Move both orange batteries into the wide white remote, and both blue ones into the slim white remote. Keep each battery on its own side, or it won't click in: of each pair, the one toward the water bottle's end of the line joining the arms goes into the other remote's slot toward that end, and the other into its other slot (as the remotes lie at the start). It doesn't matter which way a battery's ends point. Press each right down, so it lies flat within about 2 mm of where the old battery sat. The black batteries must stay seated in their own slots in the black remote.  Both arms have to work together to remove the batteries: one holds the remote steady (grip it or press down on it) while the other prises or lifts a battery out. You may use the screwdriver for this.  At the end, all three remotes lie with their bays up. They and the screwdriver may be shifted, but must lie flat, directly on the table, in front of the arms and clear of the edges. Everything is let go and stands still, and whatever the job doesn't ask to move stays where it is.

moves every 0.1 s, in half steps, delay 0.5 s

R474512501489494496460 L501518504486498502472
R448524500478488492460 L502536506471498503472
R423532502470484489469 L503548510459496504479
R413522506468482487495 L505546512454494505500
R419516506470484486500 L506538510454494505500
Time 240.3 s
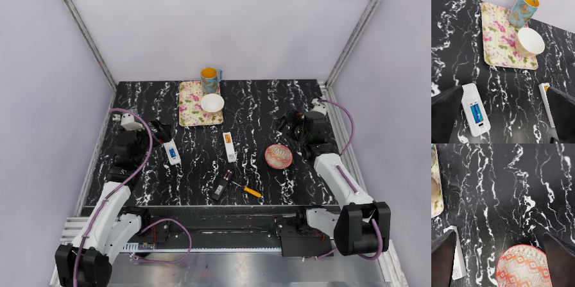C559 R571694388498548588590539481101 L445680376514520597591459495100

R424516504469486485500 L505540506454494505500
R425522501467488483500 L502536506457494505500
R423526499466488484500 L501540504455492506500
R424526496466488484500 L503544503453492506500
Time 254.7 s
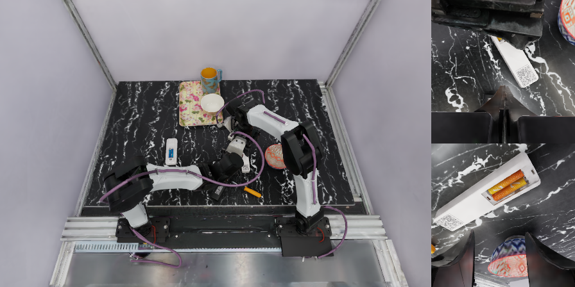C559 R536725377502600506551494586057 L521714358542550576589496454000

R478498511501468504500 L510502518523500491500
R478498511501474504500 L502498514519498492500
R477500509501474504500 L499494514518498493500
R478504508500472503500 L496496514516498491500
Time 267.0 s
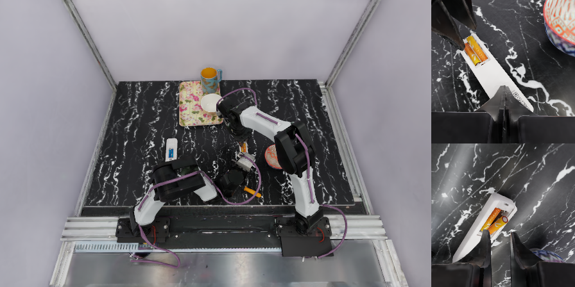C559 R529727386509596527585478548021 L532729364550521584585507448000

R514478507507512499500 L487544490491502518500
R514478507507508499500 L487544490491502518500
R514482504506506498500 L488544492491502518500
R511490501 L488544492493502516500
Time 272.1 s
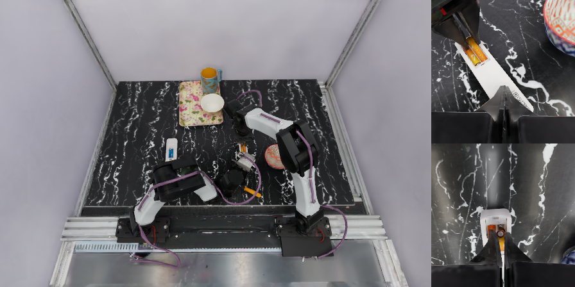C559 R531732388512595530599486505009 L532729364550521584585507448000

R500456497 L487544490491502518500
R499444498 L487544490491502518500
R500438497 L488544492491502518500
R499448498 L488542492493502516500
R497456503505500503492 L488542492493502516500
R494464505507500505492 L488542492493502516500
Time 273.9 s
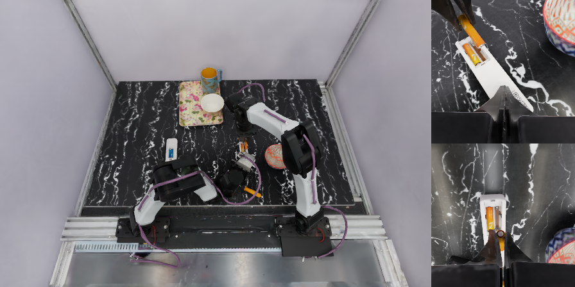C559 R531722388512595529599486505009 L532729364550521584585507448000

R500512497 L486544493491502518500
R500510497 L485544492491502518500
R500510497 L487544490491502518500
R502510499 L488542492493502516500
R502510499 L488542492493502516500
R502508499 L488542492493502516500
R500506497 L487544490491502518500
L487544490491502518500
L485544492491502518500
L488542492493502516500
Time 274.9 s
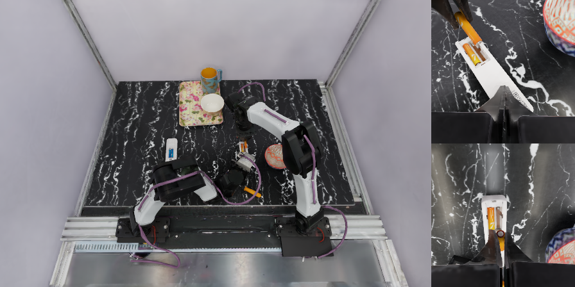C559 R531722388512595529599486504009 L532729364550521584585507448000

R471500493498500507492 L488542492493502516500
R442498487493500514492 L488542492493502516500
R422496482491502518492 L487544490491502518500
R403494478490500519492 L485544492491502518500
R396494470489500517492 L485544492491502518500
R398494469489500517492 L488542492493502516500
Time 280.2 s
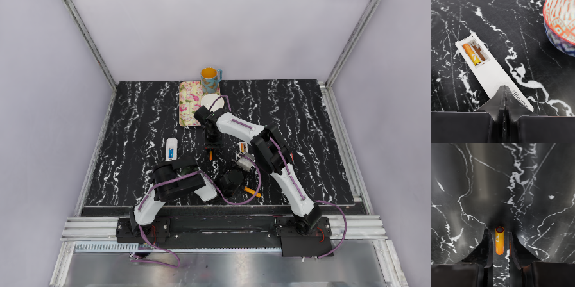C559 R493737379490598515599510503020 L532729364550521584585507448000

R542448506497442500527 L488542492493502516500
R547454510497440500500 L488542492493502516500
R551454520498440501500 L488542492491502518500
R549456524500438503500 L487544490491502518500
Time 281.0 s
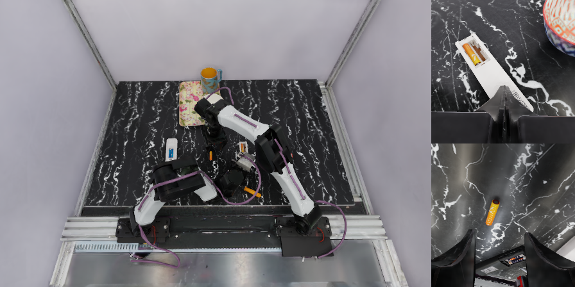C559 R497727378488599507594509533055 L532729364550521584585507448000

R550470518498436501500 L487544490491502518500
R551470520498438501500 L485544492491502518500
R552470519497438503500 L487544490491502518500
R552470519496438501500 L488542492493502516500
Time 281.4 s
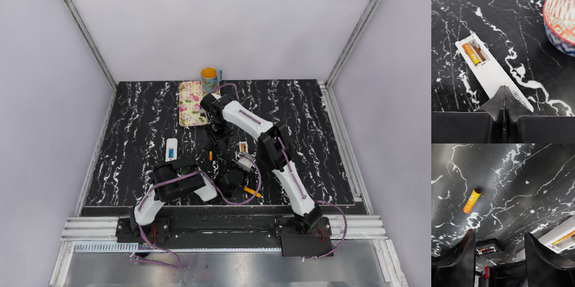C559 R504725380488599502582509557055 L532729364550521584585507448000

R552470519496438501500 L488542492493502516500
R551470517496436501500 L488542492493502516500
R551474514493436501500 L487544490491502518500
R551476514493438501500 L487544490491502518500
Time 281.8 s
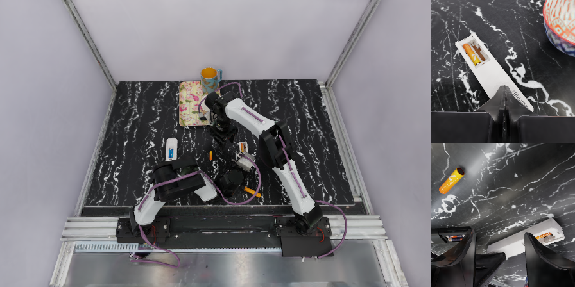C559 R511726382490599496564509577055 L532729364550521584585507448000

R550484516492440499500 L487544490491502518500
R547488512492446499500 L488542492493502516500
R540486513494454500500 L488542492493502516500
R532488513497462500500 L488542492493502516500
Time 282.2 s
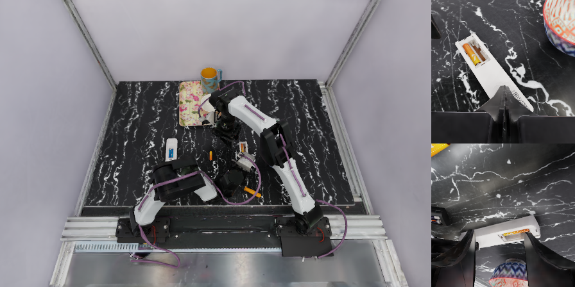C559 R517726384493599491541511591055 L532729364550521584585507448000

R526488512498470501500 L487544490491502518500
R522490510498476501500 L485544492491502518500
R522496508498480501500 L485544492491502518500
R524502506499482498500 L488542492493502516500
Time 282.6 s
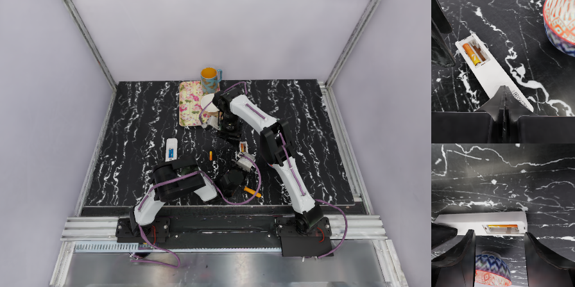C559 R523727385498599485517516597055 L532729364550521584585507448000

R524500506499486498500 L488542492493502516500
R517492511503490500500 L488542492493502516500
R514486514503494500500 L487544490491502518500
R515484511 L487544490491502518500
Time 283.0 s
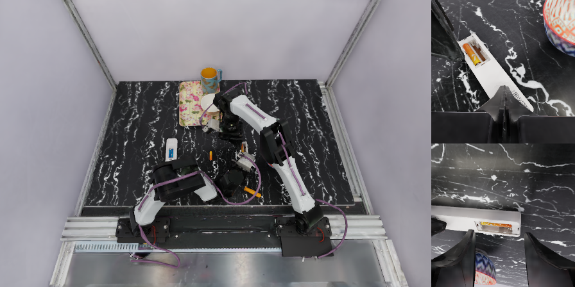C559 R524728386499599484503517599055 L532729364550521584585507448000

R513482510 L485544492491502518500
R513482510 L488542492491502518500
R512482508 L488542492493502516500
R508482506 L488542492493502516500
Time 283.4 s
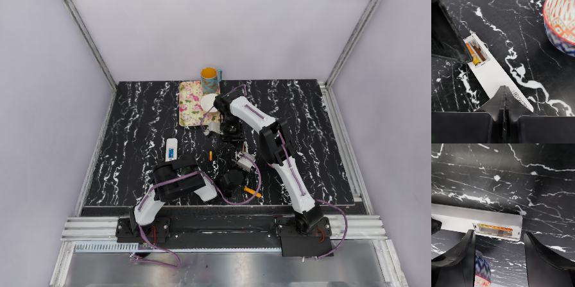C559 R525731385501598482498518598055 L532729364550521584585507448000

R504482505 L488542492493502516500
R498484501 L487544490491502518500
R499490498 L487544490491502518500
R499494498 L485544492491502518500
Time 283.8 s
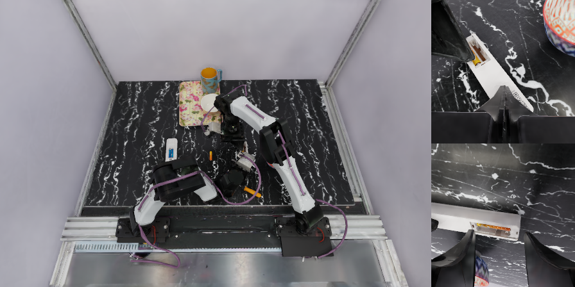C559 R526731386501598482497518598055 L532729364550521584585507448000

R499494498 L488542492493502516500
R499496498 L488542492493502516500
R497496500 L488542492493502516500
R498496501 L487544490491502518500
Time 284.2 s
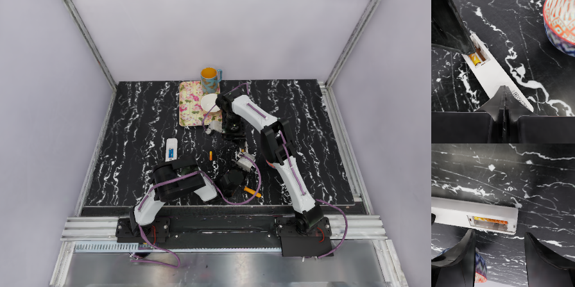C559 R527729387501598482496518598055 L532729364550521584585507448000

R498496501 L487544490491502518500
R498496501 L485544492491502518500
R498496501 L488542492493502516500
R498496501 L488542492493502516500
R498496501 L488542492491502518500
R498496501 L487544490491502518500
L487544490491502518500
L488542492493502516500
L488542492493502516500
L488542492493502516500
R504502502 L485544492491502518500
R508510504501502502500 L487544490491502518500
R507520502 L487544490491502518500
R506530500 L488542492491502518500
R503534500 L488542492493502516500
R502532499 L488542492493502516500
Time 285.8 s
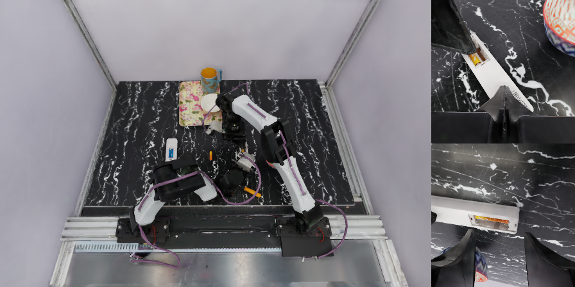C559 R527729387502598482496518598055 L532729364550521584585507448000

R502526493 L488542492493502516500
R501520486 L487544490491502518500
R500512479 L487544490491502518500
R499506477 L487544490491502518500
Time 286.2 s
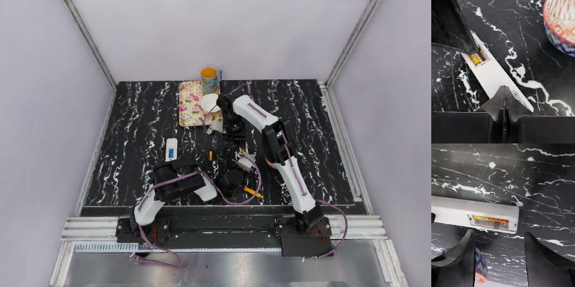C559 R528730387501599483497517598055 L532729364550521584585507448000

R499506480 L488542492493502516500
R497508484 L488542492493502516500
R497512484 L488542492493502516500
R496518485 L487544490491502518500
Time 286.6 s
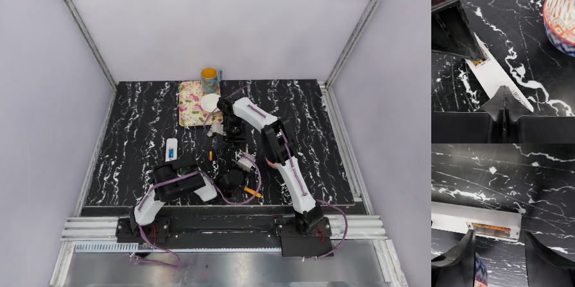C559 R529733386501598482497518598055 L532729364550521584585507448000

R494524490 L485544492491502518500
R494528492 L485544492491502518500
R495530494500500500500 L488542492493502516500
R495530494504500499500 L488542492493502516500
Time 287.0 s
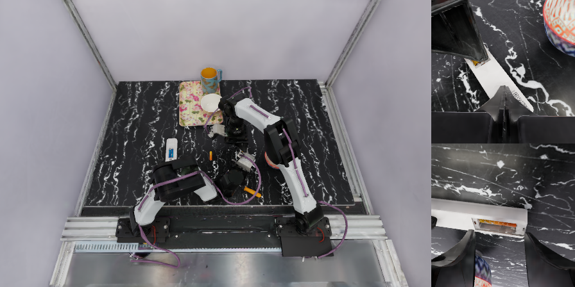C559 R530732384500599484497516599055 L532729364550521584585507448000

R495530497510500499500 L488542492493502516500
R495530497509500498500 L487544490491502518500
R495530497 L485544492491502518500
R495528497 L485544492491502518500
R495528497 L488542492493502516500
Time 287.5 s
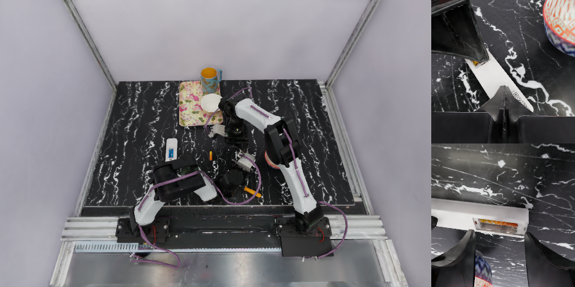C559 R530732384500599485497515599055 L532729364550521584585507448000

R495528494 L488542492493502516500
R496526493 L488542492491502518500
R498522491 L485544492491502518500
R499516493 L487544490491502518500
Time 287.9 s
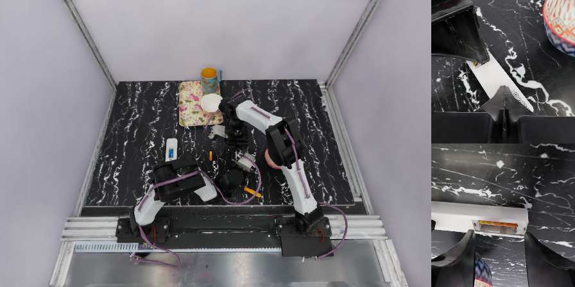C559 R530732384500599489497511599055 L532729364550521584585507448000

R501514492 L488542492493502516500
R502512493 L488542492493502516500
R502512493 L488542492493502516500
R502512493 L487544490491502518500
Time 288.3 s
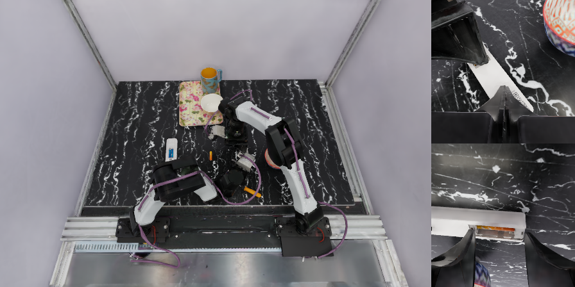C559 R529733385499600491497509600056 L532729364550521584585507448000

R502510493 L487544490491502518500
R500508494 L485544492491502518500
R500506494 L488542492493502516500
R500504494 L488542492493502516500
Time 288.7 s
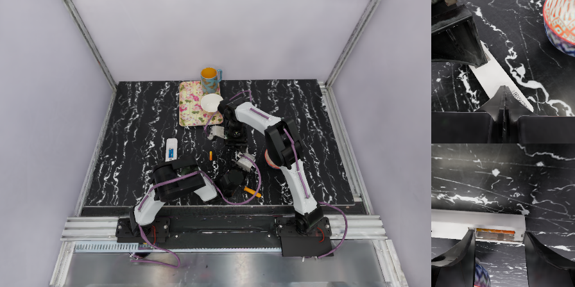C559 R529734385500600491497509600056 L532729364550521584585507448000

R500504494 L488542492493502516500
R502504496 L487544490491502518500
R502504496 L485544492491502518500
R500502494 L485544492491502518500
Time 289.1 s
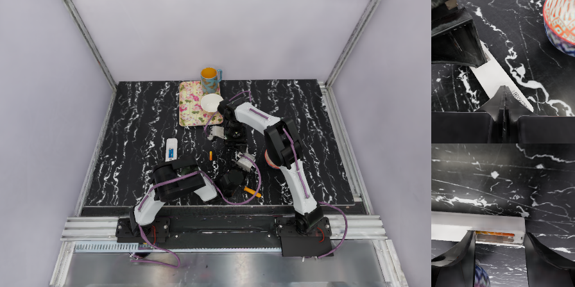C559 R529735385500600491497509600056 L532729364550521584585507448000

R502502496 L488542492493502516500
R500504500506500500500 L488542492493502516500
R498508504513500500500 L488542492493502516500
R498508504513500500500 L487544490491502518500
R498506504511500501500 L485544492491502518500
R498508504506502500500 L487544490491502518500
R500508500 L488542492491502518500
R500508500503502500491 L488542492493502516500
R500508500503502500491 L488542492493502516500
R500506503504502502493 L488542492493502516500
R498508501504502502493 L487544490491502518500
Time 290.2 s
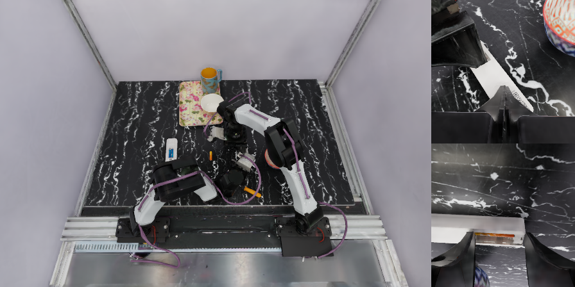C559 R529735385501600495496505600056 L532729364550521584585507448000

R498508501504502502493 L487544490491502518500
R500506503496502501490 L485544492491502518500
R500504503487502500490 L488542492493502516500
R500500506477502501490 L488542492493502516500
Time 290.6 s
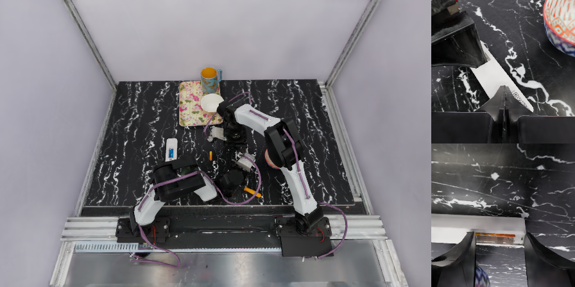C559 R529735385501600495496505600054 L532729364550521584585507448000

R498496507469502500504 L488542492493502516500
R498494504461502504490 L487544490491502518500
R494492502457502508493 L487544490491502518500
R496494501466502513493 L488544489491504518500
R496498498479502515493 L490542488491504518500
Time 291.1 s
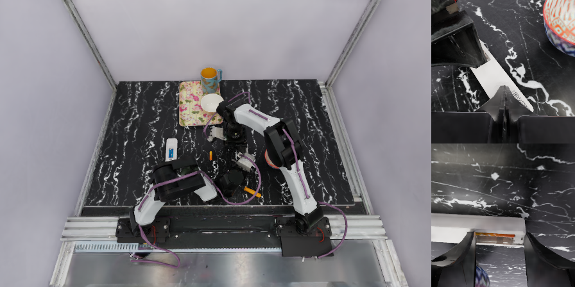C559 R529735385502600493496507600054 L532729364550521584585507448000

R496500498490500513490 L490542488491504518500
R494502502495500512490 L490542488491504518500
R494502502495500512490 L490542488491504518500
R494502502495500512490 L490542488493504516500
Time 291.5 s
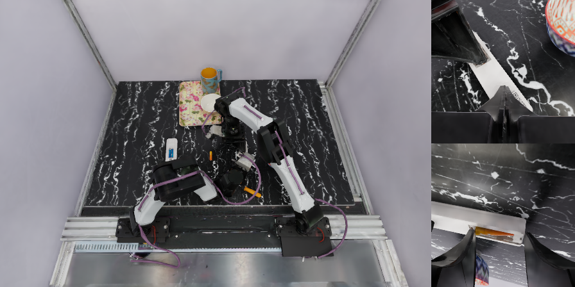C559 R529734385508597476498524597054 L531729364549521584585507448000

R494502502495500512490 L490542488493504516500
R494502502495500512490 L490542488493504516500
R496500501498500507490 L491542489492504515500
R500496500500500500490 L491542489492504515500
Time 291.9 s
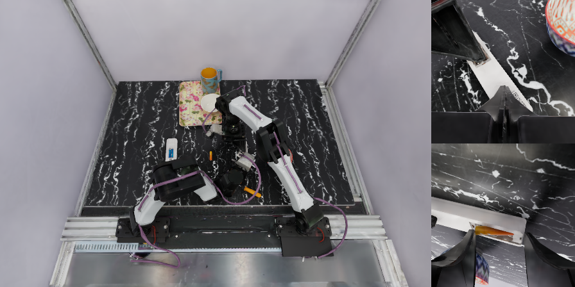C559 R529734385507596472498528596054 L531729364549521584585507448000

R500492500502500499515 L490542488493504516500
R504490502503502500515 L490542488493504516500
R504480502506502500513 L490542488493504516500
R504468505510500502500 L491542489492504515500
R499448511517500504500 L491542489492504515500
R499432514522500505500 L490542488493504516500
R497418515531500505500 L490542488493504516500
R499404517538500505500 L490542488491504518500
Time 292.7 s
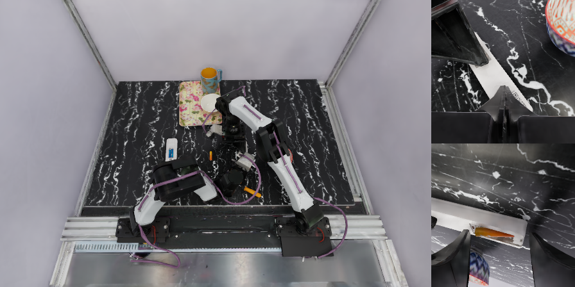C559 R529735384507595471499529596067 L531729364549521584585507448000

R497406515542512512500 L490542488492504515500
R494414518542522519500 L488542489491504518500
R494434515542532525500 L488542489491504518500
R489452527546538529500 L488542489491504518500
